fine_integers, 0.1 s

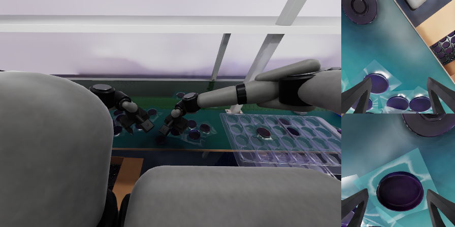R 428 35 24, -1 0 -100, 63 77 -1, 75. L 383 224 97, -1 0 -100, -77 64 1, 70. Base. Camera 62 62 527, 70 1 -71, 1 -100 0
42800,3529,2406,-10565,-29530,58,7465,38251,22397,9724,13277,-28398,-72,7010,0,0,0

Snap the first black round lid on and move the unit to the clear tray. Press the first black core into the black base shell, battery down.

43280,2605,5589,-10795,-29529,-30,7524,38133,21453,9605,13366,-28424,-62,7038,0,0,14
